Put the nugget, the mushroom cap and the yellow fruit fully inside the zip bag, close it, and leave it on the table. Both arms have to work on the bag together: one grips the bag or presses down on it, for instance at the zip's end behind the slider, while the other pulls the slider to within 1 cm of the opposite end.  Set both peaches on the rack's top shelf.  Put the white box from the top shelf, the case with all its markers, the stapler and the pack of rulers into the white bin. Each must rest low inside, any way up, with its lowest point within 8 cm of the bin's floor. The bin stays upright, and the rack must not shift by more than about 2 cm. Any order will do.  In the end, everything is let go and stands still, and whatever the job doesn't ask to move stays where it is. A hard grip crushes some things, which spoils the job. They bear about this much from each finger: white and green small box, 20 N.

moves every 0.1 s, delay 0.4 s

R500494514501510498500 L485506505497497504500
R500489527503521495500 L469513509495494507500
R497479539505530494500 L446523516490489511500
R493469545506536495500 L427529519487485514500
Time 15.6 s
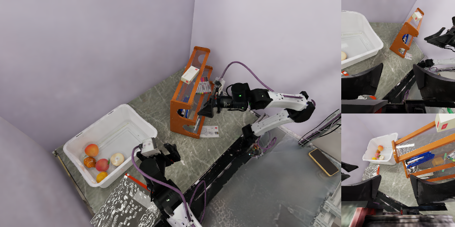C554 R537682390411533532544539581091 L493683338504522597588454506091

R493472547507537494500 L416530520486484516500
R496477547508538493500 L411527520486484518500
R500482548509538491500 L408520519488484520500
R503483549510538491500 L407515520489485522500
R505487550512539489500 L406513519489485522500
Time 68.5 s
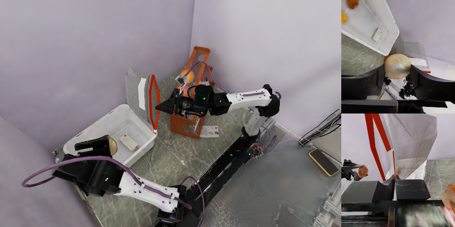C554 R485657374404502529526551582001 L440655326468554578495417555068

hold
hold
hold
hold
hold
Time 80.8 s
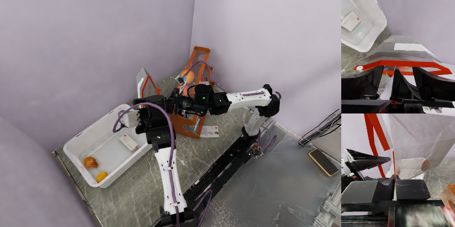C554 R485657375404503529527551582001 L476656370452547574498415553085

hold
hold
hold
hold
hold
hold
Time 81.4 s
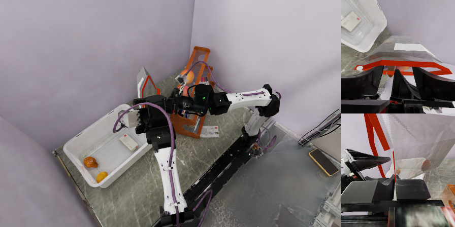C554 R485657375404503529527551582001 L476656370452547574498415553085

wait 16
L508497488499498499500
L517495477497497499500
L527489468497497499500
L531485461498497499500
L521487457498497500500
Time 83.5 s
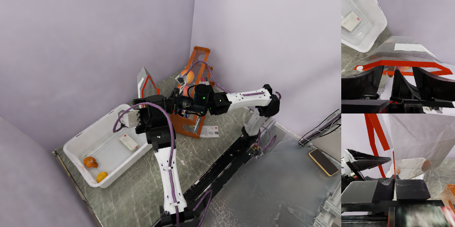C554 R485657375404503529527551582001 L476656370451547574498415553085

L509491456498496501500
L489502455496493503500
L476509455494492504500
L462520452490489506500
L451531450486486507500
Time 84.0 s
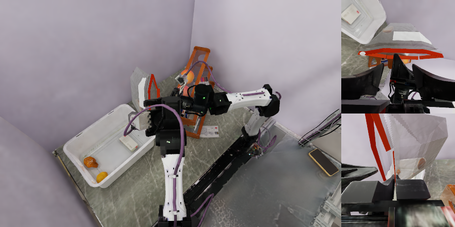C554 R485657375404502529527551582001 L488649362453547575498415552085

L448543459481486507500
L449549469478487507500
L446558485474488505500
L442564497472488503500
L438566506472489502500
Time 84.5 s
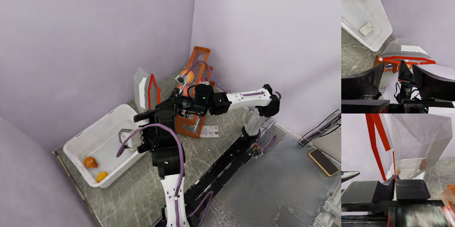C554 R485657375404502529527551582001 L473652344437546563494417555085

L435567510472489501500
L434568511473489501500
L434566509475490501500
L434564506476490501500
L433564505477490501500
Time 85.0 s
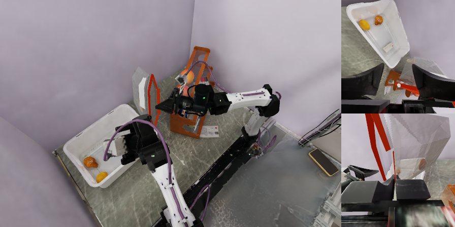C554 R485657375404502529527551582001 L451674342428561532483439577085

L433565504477490502500
L433564503477491502500
L433560503478491504500
L432554503479491506500
L434550501480492507500
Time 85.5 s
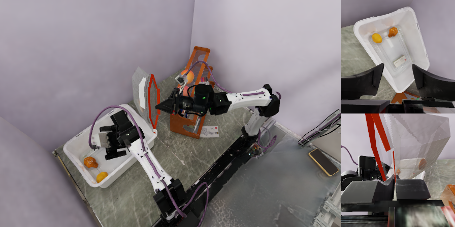C554 R485657375404502529527551582001 L427701348427568504471465589085

L437549499481492507500
L447543495483493506500
L455538492484494506500
L468526490488495504500
L476517490490496504500
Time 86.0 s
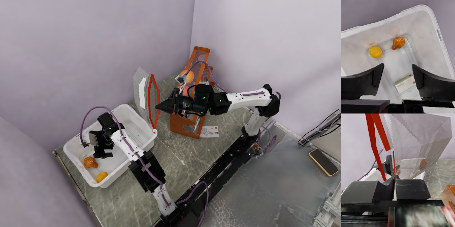C554 R485657375404502529527551582001 L404727352427565480464488592085

L485505490493497503500
L490499489495497502500
L494497488496498501500
L495498488496498501500
L496500487496498500500
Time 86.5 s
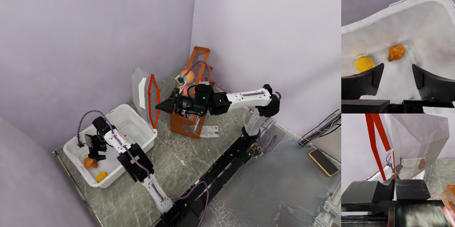C554 R485657375404502529527551582001 L392741354426560470461497592085

L497500487496498500500
L497501488496498500500
L499501491497499500500
L502502495
L503503498
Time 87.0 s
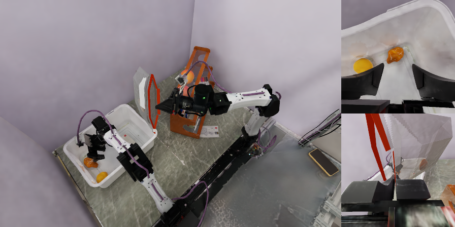C554 R485657375404502529527551582001 L391740353425559469460497592085

L503503499
L503502500
hold
L501499501
L500497502
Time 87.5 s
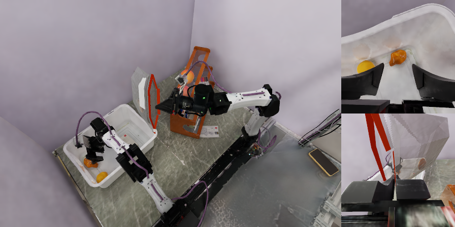C554 R485657375404502529527551582001 L390740351425558466459500591085

L500496502
L500496502
L500496502
L500496502
L500496502
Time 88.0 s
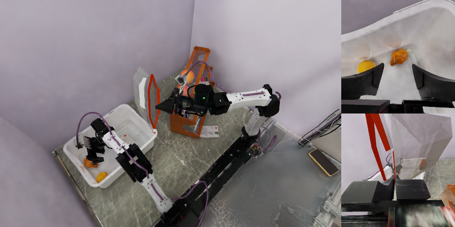C554 R485657375404502529527551582001 L391741350426558466459501591085

L501496502
L500496501
L500496501
L500497500
L500496501
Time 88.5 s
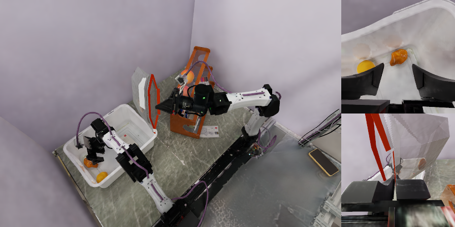C554 R485657375404502529527551582001 L391741350426558466459501591085

L500497501
L500497501
L500497501
hold
hold
